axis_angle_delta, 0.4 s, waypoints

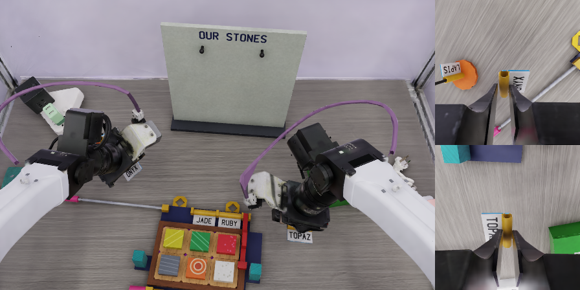R 279 -165 119, 0 31 -95, 100 -8 -3, 12. L 426 196 106, 55 -39 -74, -77 -57 -27, 12. Camera -11 2 861, 54 -1 -84, -1 -100 1

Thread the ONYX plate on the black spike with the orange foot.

right position: 3.1 7.6 -0.8; rotation: 0.08 -0.68 -0.73 2.9; gripper: 0.0
left position: 3.0 1.8 4.5; rotation: -0.70 -0.58 0.41 19.4; gripper: 0.0
